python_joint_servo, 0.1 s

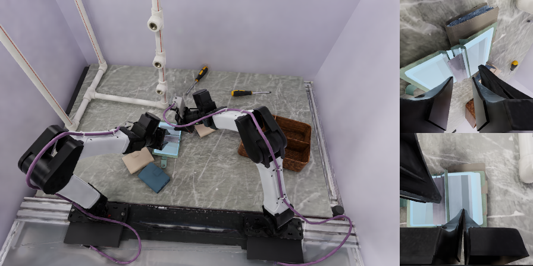R joints 36 124 78 4 -42 -31, 362 76 50, 6 86 -51, 100 -7 -1, 0. L joints -33 86 37 -5 -13 -106, 308 113 55, 60 -12 -79, 78 -17 61, 34. Camera -180 -46 910, 52 2 -85, 7 -100 2
right.servo_j([0.621, 2.168, 1.356, 0.061, -0.730, -0.546])
right.gripper.move(0.000)
left.servo_j([-0.569, 1.508, 0.652, -0.092, -0.218, -1.850])
left.gripper.move(0.034)

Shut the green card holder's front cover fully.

left.servo_j([-0.550, 1.558, 0.659, -0.054, -0.215, -1.836])
